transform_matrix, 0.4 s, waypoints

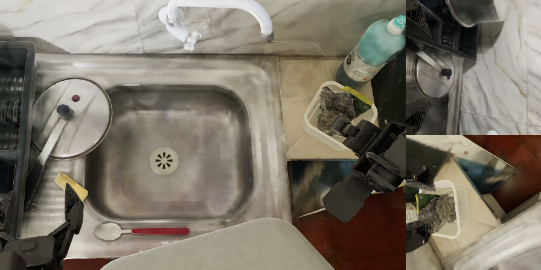R 384 -325 272, 43 -15 -89, 58 80 15, 45. L 287 284 289, 94 13 -30, 14 -99 0, 92. Camera 150 15 992, 31 -5 -95, -2 -100 4
right matrix: -0.688 0.583 0.433 0.384 0.584 0.798 -0.147 -0.325 -0.431 0.152 -0.889 0.272; gripper: 0.045
left matrix: 0.296 0.139 0.945 0.287 0.038 -0.990 0.133 0.284 0.954 -0.003 -0.299 0.289; gripper: 0.092

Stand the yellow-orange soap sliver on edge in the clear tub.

right matrix: -0.657 0.650 0.383 0.373 0.692 0.721 -0.038 -0.292 -0.301 0.240 -0.923 0.278
left matrix: 0.289 0.323 0.901 0.255 0.095 -0.947 0.308 0.334 0.953 -0.003 -0.304 0.307
